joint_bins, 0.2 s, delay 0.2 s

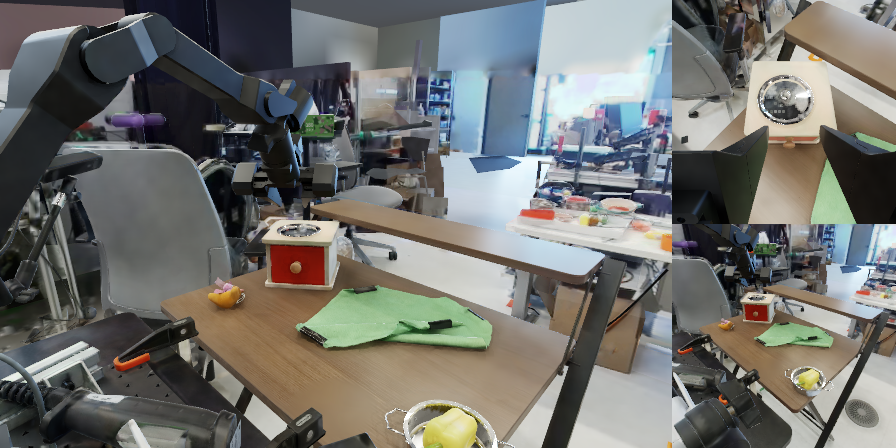R joints 20 130 109 -29 -13 -15, 541 240 195, 51 43 -75, 64 -77 0, 47. Camera 89 -367 368, 66 70 -28, 73 -69 0

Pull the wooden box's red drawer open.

126 133 99 161 127 127 141
